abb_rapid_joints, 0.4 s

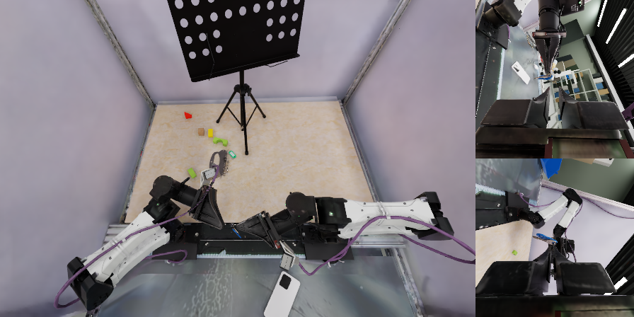R joints 85 48 35 -5 -27 -110, -16 28 264, -39 88 -27, -27 17 95, 4. L joints -38 30 18 24 76 -82, -2 93 273, -39 -92 5, -28 17 95, 17. Camera -111 19 860, 48 3 -87, 0 -100 -4
T_ROB_R: MoveAbsJ [85.3,48.4,35.5,-5.3,-26.7,-110.0], vmax, fine, tool0;
T_ROB_R: g_MoveTo 3.8;
T_ROB_L: MoveAbsJ [-37.8,30.3,17.8,23.7,75.6,-81.8], vmax, fine, tool0;
T_ROB_L: g_MoveTo 16.7;

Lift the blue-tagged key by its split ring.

T_ROB_R: MoveAbsJ [85.4,49.0,35.3,-4.5,-27.1,-110.1], vmax, fine, tool0;
T_ROB_R: g_MoveTo 0.0;
T_ROB_L: MoveAbsJ [-43.4,32.6,18.5,19.7,67.9,-77.7], vmax, fine, tool0;
T_ROB_L: g_MoveTo 16.2;
